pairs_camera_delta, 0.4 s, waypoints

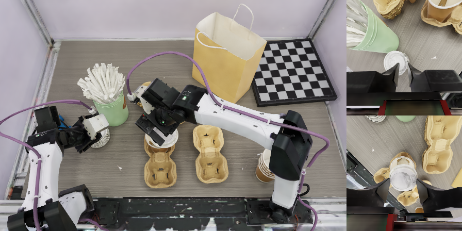R -34 45 895, -39 20 90, 57 -72 40, 77. L -254 64 938, 55 -15 82, 50 85 -19, 26. Camera 951, -1 -49 -87

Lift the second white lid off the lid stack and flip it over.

R: position x=-1 y=-1 z=+1 rotation rx=-0.2 ry=+0.2 rz=-0.1 grip=-1 | L: position x=+3 y=+2 z=+3 rotation rx=-0.4 ry=+1.5 rz=+0.0 grip=+1
